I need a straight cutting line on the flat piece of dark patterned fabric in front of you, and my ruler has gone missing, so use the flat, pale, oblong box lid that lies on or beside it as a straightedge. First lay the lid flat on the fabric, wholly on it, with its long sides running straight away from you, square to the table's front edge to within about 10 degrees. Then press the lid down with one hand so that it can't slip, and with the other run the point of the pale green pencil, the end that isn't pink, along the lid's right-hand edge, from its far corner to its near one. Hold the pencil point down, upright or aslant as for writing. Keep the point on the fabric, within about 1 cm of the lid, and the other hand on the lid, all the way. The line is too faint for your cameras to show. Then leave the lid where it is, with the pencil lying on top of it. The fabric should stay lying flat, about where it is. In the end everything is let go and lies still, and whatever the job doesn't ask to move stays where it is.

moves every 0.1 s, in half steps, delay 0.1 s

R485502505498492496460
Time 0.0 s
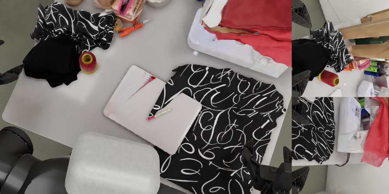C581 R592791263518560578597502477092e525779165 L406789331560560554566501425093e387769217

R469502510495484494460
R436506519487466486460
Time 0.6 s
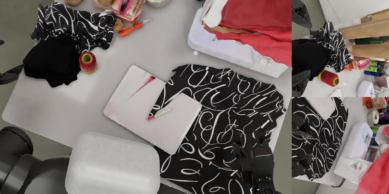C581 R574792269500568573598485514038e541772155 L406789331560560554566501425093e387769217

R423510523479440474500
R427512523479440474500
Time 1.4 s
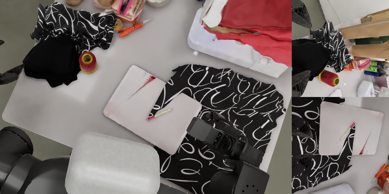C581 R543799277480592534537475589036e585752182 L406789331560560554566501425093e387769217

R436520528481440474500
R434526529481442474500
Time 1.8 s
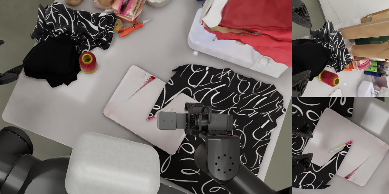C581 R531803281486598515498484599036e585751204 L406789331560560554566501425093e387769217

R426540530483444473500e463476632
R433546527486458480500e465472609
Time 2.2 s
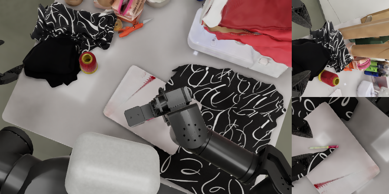C581 R517812286498600502463498593036e578749226 L406789331560560554566501425093e387769217

R481526507
R493514503e500482518
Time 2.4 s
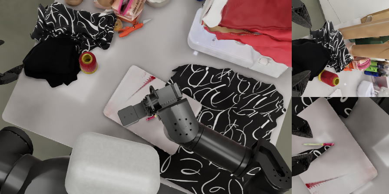C581 R514816288500600501460499592036e575749230 L406789331560560554566501425093e387769217

R496506500e504480514
R506498504
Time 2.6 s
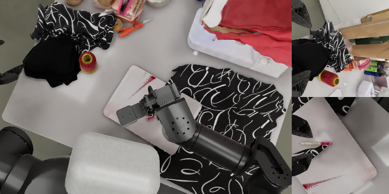C581 R513817288500600500460500592036e575748231 L406789331560560554566501425093e387769217

R503498501
hold
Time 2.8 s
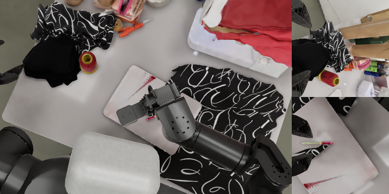C581 R513817288500600501460500592036e575747232 L406789331560560554566501425093e387769217

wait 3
R502504499500500500492
R503508496498500501492
R505512496498500501493
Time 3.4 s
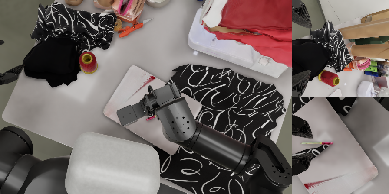C581 R513817288500600501460499592032e575747232 L406789331560560554566501425093e387769217

R505514496e508482507
R504514494e509478509
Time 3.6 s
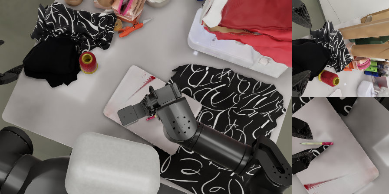C581 R514818287499600500460500592028e576747231 L406789331560560554566501425093e387769217

R507508497
R505508496500502500500
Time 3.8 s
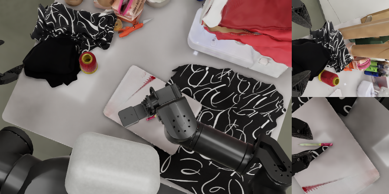C581 R514819287500600500460500592028e577745232 L406789331560560554566501425093e387769217

R503512496
R500514496e503490505
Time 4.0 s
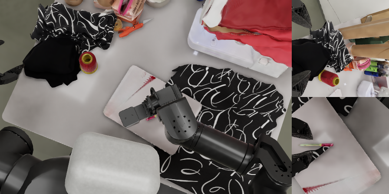C581 R515820287500600500460500592028e577745232 L406789331560560554566501425093e387769217

R500514496e502488508
R504508498
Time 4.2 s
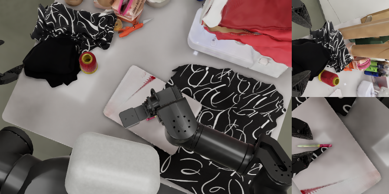C581 R514822286499600500461500592028e577744232 L406789331560560554566501425093e387769217

R502508499
R500512500
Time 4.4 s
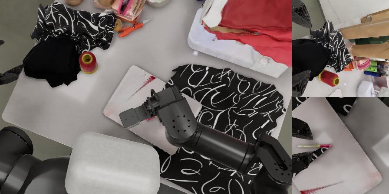C581 R515822286499600500460500592028e577744232 L406789331560560554566501425093e387769217

R500514500
R499514498
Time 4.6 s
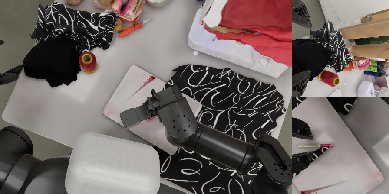C581 R515823287500600500461500592028e577744232 L406789331560560554566501425093e387769217

R496514497
R500500500
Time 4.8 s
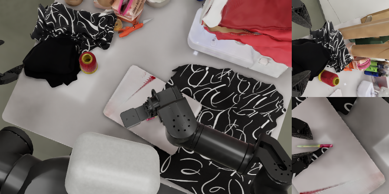C581 R515824287500600500461500592028e577744232 L406789331560560554566501425093e387769217

R500500500
hold
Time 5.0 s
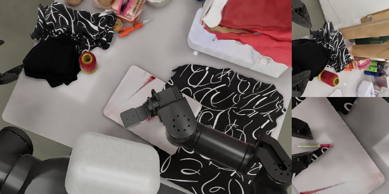C581 R515824287500600500461500592028e577744232 L406789331560560554566501425093e387769217

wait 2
R500500500
R500500500500500500472
R500500500500500500472
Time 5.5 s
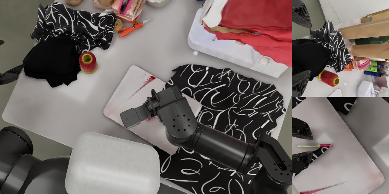C581 R515824287500600500461500592024e577744232 L406789331560560554566501425093e387769217

R500500500500500500480
hold
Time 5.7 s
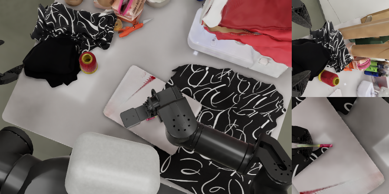C581 R515824287499600500461500592004e577744232 L406789331560560554566501425093e387769217

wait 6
R500486500
R502470499
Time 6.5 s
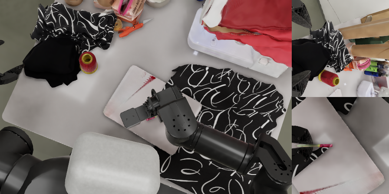C581 R515823286500600500461500592004e577744232 L406789331560560554566501425093e387769217

R533448495502496499496
R566436491503492501496
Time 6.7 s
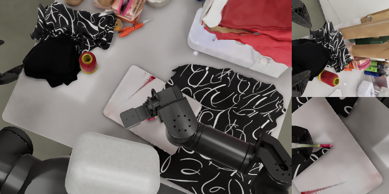C581 R516820285500600499460501592004e579742231 L406789331560560554566501425093e387769217

R600458486502482499496
R616482483502472499496
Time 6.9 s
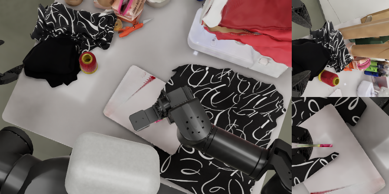C581 R526814284499600500453500588004e586737224 L406789331560560554566501425093e387769217

R625496479502468499496
R628496482502468499496
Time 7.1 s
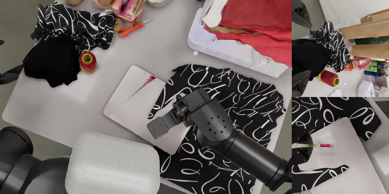C581 R535814281499600500444500583004e591733218 L406789331560560554566501425093e387769217

R626498481501464497496
R626498481501462497496
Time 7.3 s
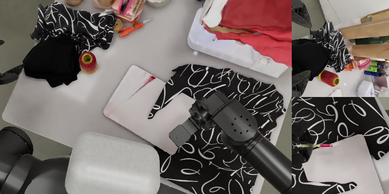C581 R547814279499600500433499574004e595728211 L406789331560560554566501425093e387769217

R628498480501464497496
R631498483501464497496
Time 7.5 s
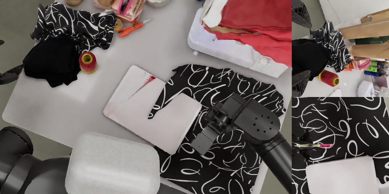C581 R562814276499600500420499560004e597723206 L406789331560560554566501425093e387769217

R628498482501466497496
R627498482501470497496e504492489
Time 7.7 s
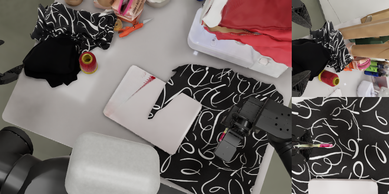C581 R571814274499600500414499551004e598722204 L406789331560560554566501425093e387769217

R624506481501476497496e500502496
R616514483502482499496
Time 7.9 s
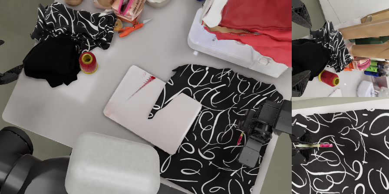C581 R584815272500600500409500541004e598721203 L406789331560560554566501425093e387769217

R580536487500492500496
R544550495
